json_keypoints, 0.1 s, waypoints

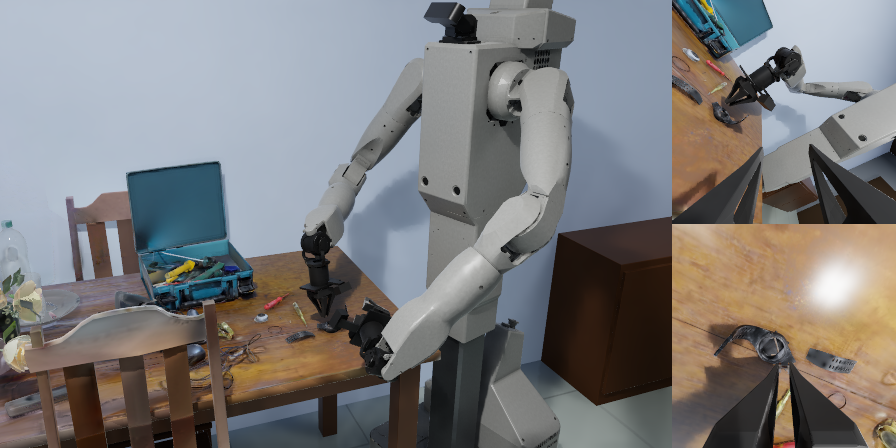R 457 -125 59, -2 18 -98, 99 13 1, 13. L 500 98 177, -48 -87 12, -35 31 89, 52. Base. Head -23 60. Camera 1379 1114 894, -58 -74 -34, -79 61 0
{"right": {"points": [459.4, -146.8, 176.7, 441.3, -127.2, 58.5, 473.5, -123.0, 58.8]}, "left": {"points": [556.9, 202.9, 162.8, 487.3, 109.6, 209.2, 512.3, 87.2, 145.2]}, "base": [0.0, 0.0, 0.000], "head": [-0.410, 1.046]}

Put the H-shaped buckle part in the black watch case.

{"right": {"points": [448.3, -144.7, 175.9, 433.5, -124.7, 57.9, 459.1, -121.4, 58.0]}, "left": {"points": [557.3, 202.4, 162.9, 487.4, 109.4, 210.1, 513.1, 86.3, 144.8]}, "head": [-0.409, 1.044]}
